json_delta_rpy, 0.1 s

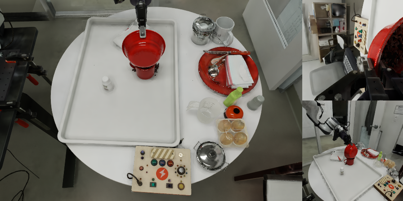R 646 75 230, 0 -91 -42, 1 42 -91, 7. Camera 643 -440 741, 2 45 -89, 100 -7 -1

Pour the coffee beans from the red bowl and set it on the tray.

{"arm": {"position": {"x": -0.1, "y": 2.8, "z": -0.4}, "rotation": {"roll": -1.1, "pitch": 0.0, "yaw": 0.2}, "grip": 0.00}}
